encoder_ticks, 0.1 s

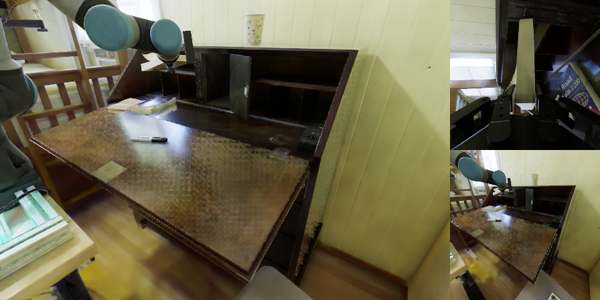R joints -222 -81 126 -122 -15 -16, 564 -8 221, 61 76 -25, -12 -22 -97, 25. Camera -10 -704 296, 70 53 -47, 60 -80 -1
-479,1122,3485,664,1880,1865,25

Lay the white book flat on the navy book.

-461,1191,3446,793,1861,1688,0
